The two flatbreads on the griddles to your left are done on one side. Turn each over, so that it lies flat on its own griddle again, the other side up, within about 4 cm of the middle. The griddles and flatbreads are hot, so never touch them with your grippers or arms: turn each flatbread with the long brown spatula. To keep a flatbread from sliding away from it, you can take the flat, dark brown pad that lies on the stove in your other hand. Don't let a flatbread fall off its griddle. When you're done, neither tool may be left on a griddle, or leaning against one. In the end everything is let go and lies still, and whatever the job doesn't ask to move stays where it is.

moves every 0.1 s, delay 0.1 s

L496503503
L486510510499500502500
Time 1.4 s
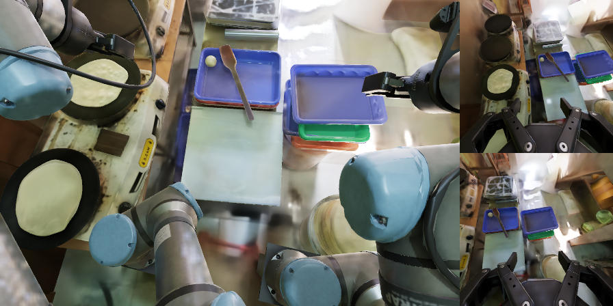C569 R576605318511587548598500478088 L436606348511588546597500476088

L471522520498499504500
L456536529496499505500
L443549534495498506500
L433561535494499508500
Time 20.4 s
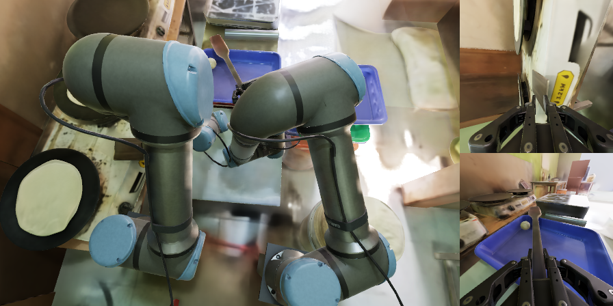C569 R507714404466547581592500538026 L416715338407535487535594505020

R499482502501494500490 L503508500499500508500
R500483502501494500490 L499510499499500508500
R499482502501494500490 L495510499499500507500
R499481502500494500490 L489507498500500504500
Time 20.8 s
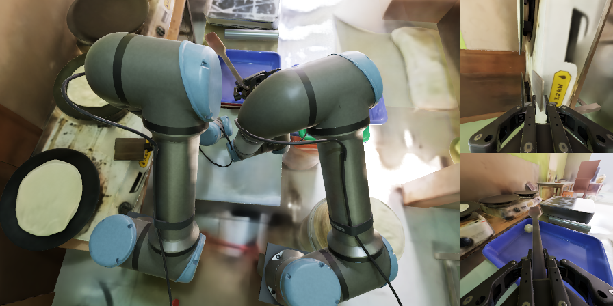C569 R506708404459547578589500546026 L417718338404524487524597503020

R498481502500494500490 L485504498
R498482502500493501490 L483502497
R497482503501493501490 L484501497
R497482504501492500490 L490501498
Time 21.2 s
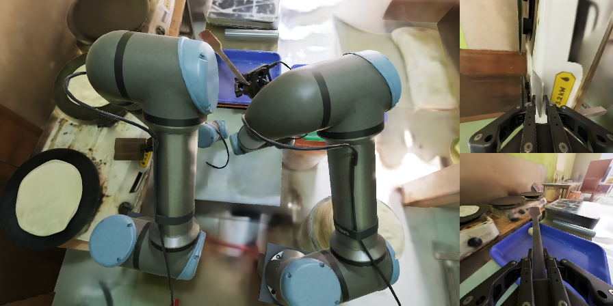C569 R506702404453547574585501553026 L412720338403522487522598504020

R497482504501493500490 L496500499
R497482503500493500490 L500495500499500500480
R497482503500493500490 L500489500500500500480
R497481503500492500490 L501484500500500499482
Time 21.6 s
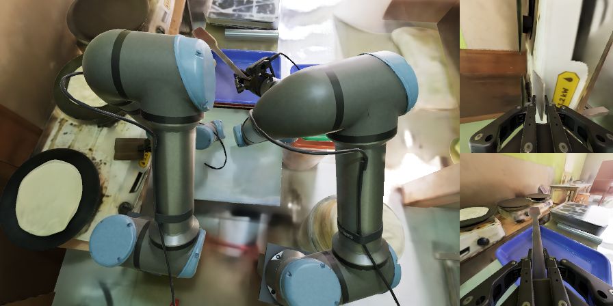C569 R504697405446547570579501561026 L410719337403522487521598503014

R497482504501492500490 L501483500500500499493
R498487503501495500490 L502486500500500500494
R499493502 L502488500500500500495
R501497501 L502491500501500500495
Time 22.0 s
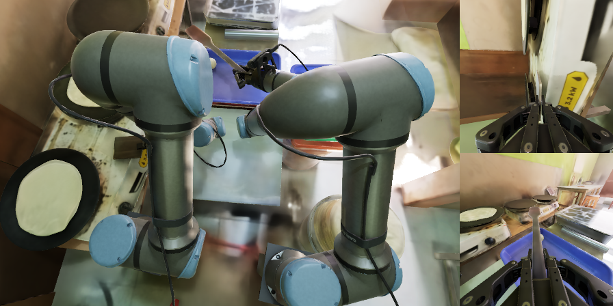C569 R503692406441547565574500567026 L410714337403522487522598503006

R501498501 L501491500
R501498500 L501493500
R500498500 L501493500
L501494500
